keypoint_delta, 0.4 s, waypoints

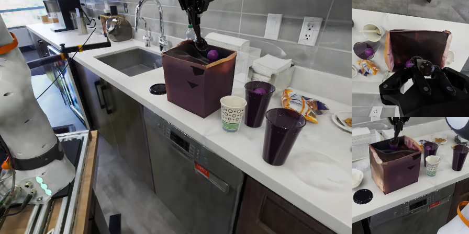R 60 131 808, 6 99 10, -71 -3 70, 27. Camera 478, -2 55 83, 100 4 0

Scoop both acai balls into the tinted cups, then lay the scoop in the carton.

R548511518451499485490501447
